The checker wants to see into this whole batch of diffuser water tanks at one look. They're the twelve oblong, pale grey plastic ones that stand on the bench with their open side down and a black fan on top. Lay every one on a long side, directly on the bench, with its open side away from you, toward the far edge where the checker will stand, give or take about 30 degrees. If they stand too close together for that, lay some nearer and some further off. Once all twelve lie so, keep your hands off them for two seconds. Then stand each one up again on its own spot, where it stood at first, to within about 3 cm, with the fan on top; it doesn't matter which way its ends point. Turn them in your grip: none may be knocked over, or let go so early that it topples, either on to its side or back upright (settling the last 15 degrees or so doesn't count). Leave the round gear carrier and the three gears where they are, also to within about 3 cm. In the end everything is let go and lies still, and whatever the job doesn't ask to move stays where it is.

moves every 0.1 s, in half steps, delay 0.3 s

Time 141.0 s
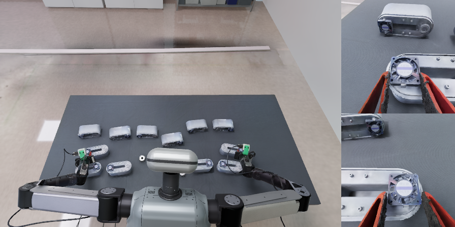C556 R622804385520563575597497477038 L363804381478554581597502526039

R519470509495522521490 L487472506488470481490
R519476509493524522490 L484476506488468481490
R521480511492528524490 L484478506490468480490
R522482512493530525490 L485482508492468480490
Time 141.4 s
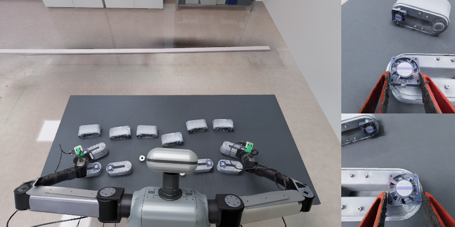C556 R623800384519571568594507467038 L360801380471567568589493544039

R521484514495530527490 L483484508492468480490
R519486512495530527490 L483486508492468480490
R518488511495530527490 L485488508494468478490
R516490512496530525490 L488490508495468480490
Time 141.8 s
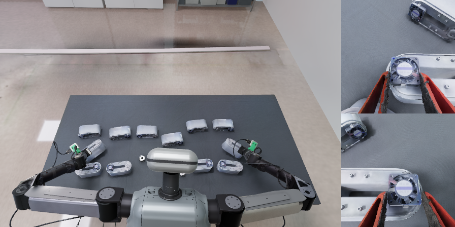C556 R625799384517579559583520449038 L358799379468578554575487564039

R518492511496530525490 L488492508497466479490
R515494511496530525490 L485492508497466479490
R514494512496530525490 L484494506497466479490
R514496512498530524490 L487494506500466479490
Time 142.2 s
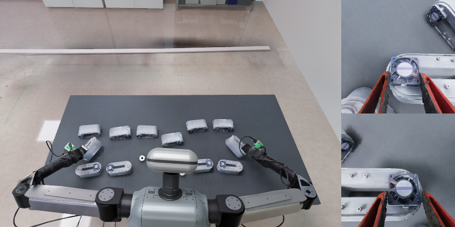C556 R629799384514585550565530431038 L355798378469586541556482581039

R514496512499532525490 L487496506500466479490
R512498510499532525490 L487498506500468479490
R515498511498532524490 L487498506501466477490
R514500509498532524490 L487498504501466477490
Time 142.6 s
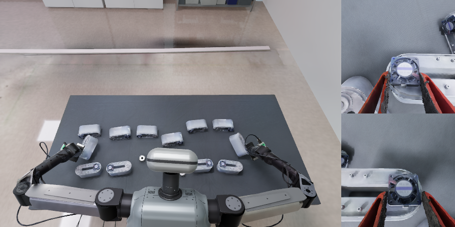C556 R631800384509589544543537417038 L352797378474591531532478592039

R512500510500532524490 L487498506502466479490
R514500509500532524490 L487500506502466479490
R515502508500532524490 L488502505504466478490
R514504506500532524490 L488504505505466479490
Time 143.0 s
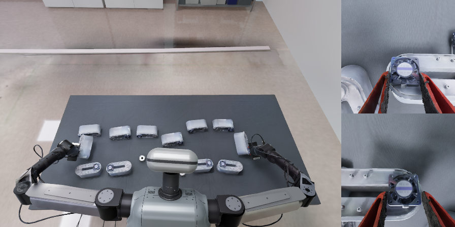C556 R633801385502592540516539409038 L349798378481595525506476597039

R513506505499532523490 L487504504505466479490
R514508503499534523490 L486506502505466479490
R514508503500534524490 L484506501505464479490
R513510502500534524490 L486508499505464479490
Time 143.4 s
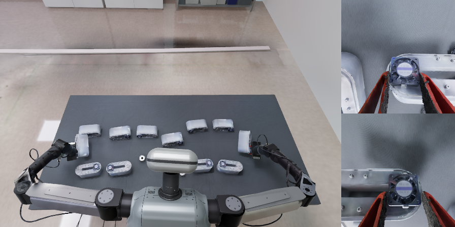C556 R636801386496591540488540409038 L348798379491597523479475594039

R515510502500534521490 L486510499505466479490
R515512502500532521490 L486510499507466480490
R514512501502532523490 L482510498507464480490
R514512501502534523490 L483510496508466479490
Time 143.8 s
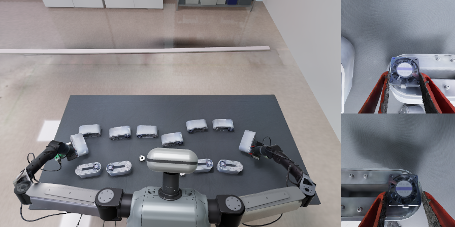C556 R638803387490590542460535415038 L346800380500597526453477585039

R516512499502534523490 L480512496507464480490
R517514501502534523490 L480514496508464482490
R516514499502534523490 L483514496508466482490
R511512498501520513490 L487510495505480487490
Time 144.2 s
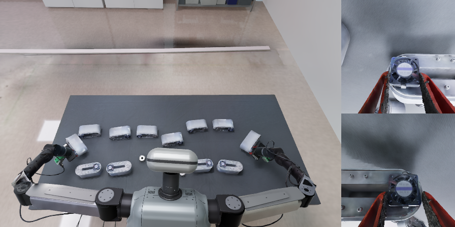C556 R639804388486588546436527428038 L344802380508595531431483571039

R511510498501516510490 L487510495505482490490
R511508501502522511490 L487510498506478489490
R511510501502524514490 L487510498506476489490
R509508498501512507490 L489506497503486494490
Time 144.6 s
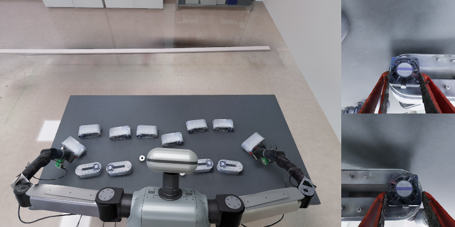C556 R641806388483585550421519441038 L342805379512592536418489556039

R509506498501510504490 L490506495503490494490
R508504500501512507490 L492506500505488493490
R508506500502512509490 L489508499503486494490
R508506500502512509490 L490508498503488494490
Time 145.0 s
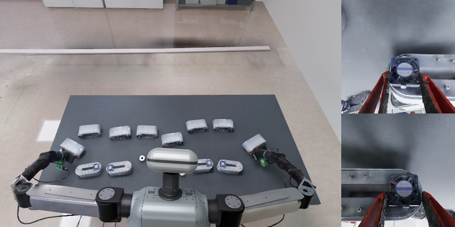C556 R642808388483583552413513452038 L341807379514590541411493545039

R506508500503510506490 L494508500503488494490
R506506500501510504490 L494508500503490494490
R504504499500506503490 L496504501503494497490
R504504502501504501490 L496504501501496499490
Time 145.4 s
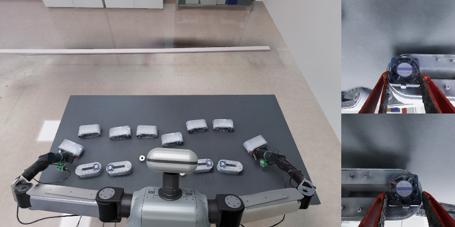C556 R643809388483582555409509458038 L340808380514589544407496537039

R506504503503508503490 L497504503501496499490
R504506502501508504490 L497506503503494497490
R504508499501506504490 L496506501503494497490
R504508502501508504490 L496508501501494499490
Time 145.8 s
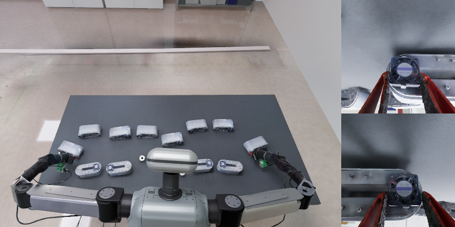C556 R644810388483581556407506463038 L339809379514588545406498533039

R506508500501508504490 L496508501501496499490
R504506502501506504490 L499508501503496497490
R506506500501508504490 L497506503503496497490
R504506502503506503490 L496506501501496499490
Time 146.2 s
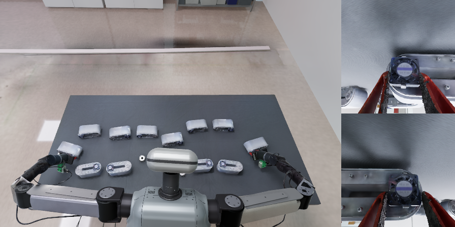C556 R644811388483580557405503468038 L338810379514587547404499529039

R503504500 L497502503
hold
hold
hold
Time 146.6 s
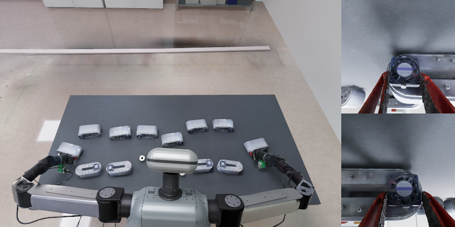C556 R644812388483579558404500472038 L338811379514587548404500527039

R504498502
hold
hold
hold
hold
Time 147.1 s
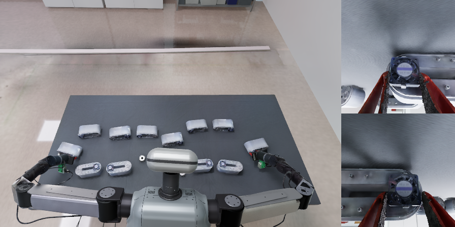C556 R645812388483579559404501472038 L338811379514586548404500527039

R500500500500500500521 L500500500500500500520
R500500500500500500521 L500500500500500500520
R500500500500500500518 L499500499500500500518
hold
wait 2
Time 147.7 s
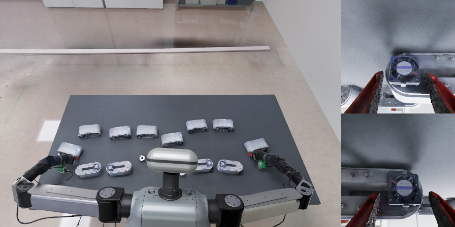C556 R645812389484579559404501472056 L338811379514586549404500527056

hold
R502488487 L498486486
R505474473 L495472474
R504470478499498499500 L500470479499504501500
R512470486499498496500 L498476486497508506500
R502476496499492493500 L514480495498516510500
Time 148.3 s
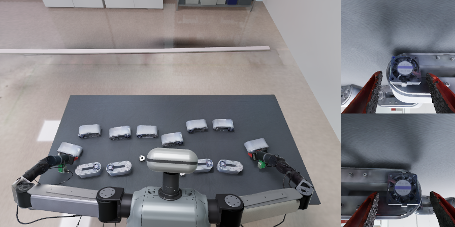C556 R644812388483579559404500471058 L339810379514586549404500527058

R490480498500488492500 L524480497495522513500
R492484500500492494500 L523484498497518508500
R487484495496486490500 L523484501497520508500
R482484492495476483500 L524486494495526513500
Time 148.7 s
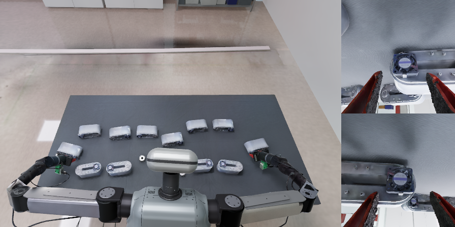C556 R644808385483580557405503468058 L339806375513588545406496534058

R482482498496480487500 L520486498498520510500
R480482496496478487500 L521488497497520508500
R478484493495474483500 L524490494494526511500
R480486496496480487500 L523490498495522510500
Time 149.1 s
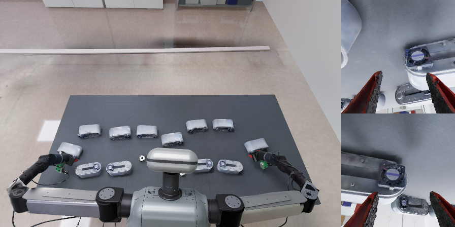C556 R641806384483583553410509457058 L344804375513590541412492547058

R482486498498478489500 L524488500497524508500
R479488495495472486500 L527490497494530511500
R480488496495478488500 L523492498497524508500
R477488499496478490500 L526492498497524508500
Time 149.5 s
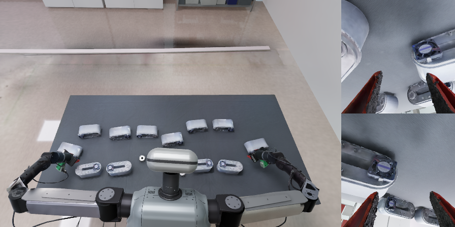C556 R637804383484587547419515443058 L348802374513593535421488560058

R473488497496472487500 L529492496494528511500
R479490498496476490500 L526492498495524507500
R476490500496476490500 L526492498497524506500
R473492497495472488500 L530494497494530508500
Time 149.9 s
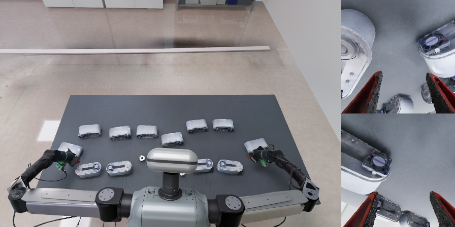C556 R635803381485590540431519430058 L351801372512595530433486573058

R473492500496476493500 L527496500495526507500
R473492500496474493500 L528496501497526506500
R470492497495470491500 L530494497494530508500
R473492500496476493500 L526494498495524507500
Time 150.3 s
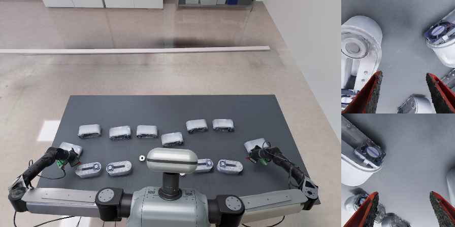C556 R631802379485593534446521418058 L355800371512596524448486584058

R473492500496476493500 L530496503496526504500
R472492496495470491500 L531496496494532505500
R475492499496474493500 L528496498496526504500
R473492500495474494500 L528496498496526504500
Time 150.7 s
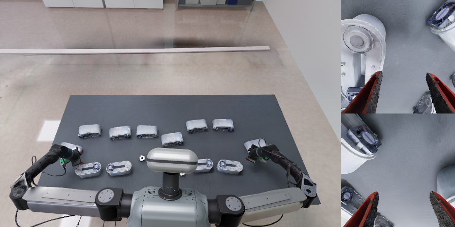C556 R627801378485595528462520410058 L360799370511598518463487592058

R470494497493468493500 L527496497494532505500
R473494500496476496500 L527496500496526504500
R470494500497476497500 L528498501496526504500
R472494496495468494500 L530498497493532504500
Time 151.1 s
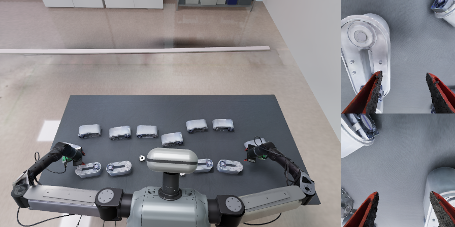C556 R624801376486597520481518403058 L364799368511599512482490598058

R475494496494474497500 L528498498494526503500
R470494500494474497500 L530496500496526501500
R472494496493470495500 L531496496493532501500
R473494497496474498500 L526498498494526503500
